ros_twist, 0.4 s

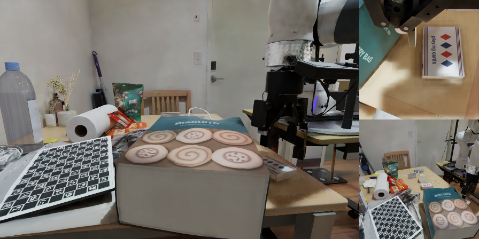R 407 410 77, 1 1 -100, -96 -29 -1, 83. Camera 694 808 230, -14 -97 -21, -99 14 -1

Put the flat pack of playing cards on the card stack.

twist: {linear: {x: 0.002, y: 0.004, z: -0.028}, angular: {x: 0.00, y: 0.00, z: -0.01}}
gripper: {position: 0.082}
